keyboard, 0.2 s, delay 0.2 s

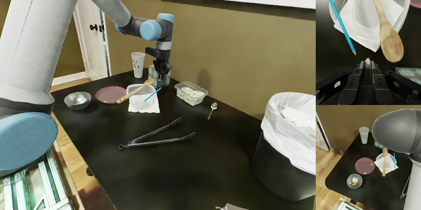R 43 355 791, 1 100 0, -62 1 79, 11. Camera 501, 4 57 82, 100 -7 0

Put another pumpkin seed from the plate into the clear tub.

> d52 f6 w7 q2 x11
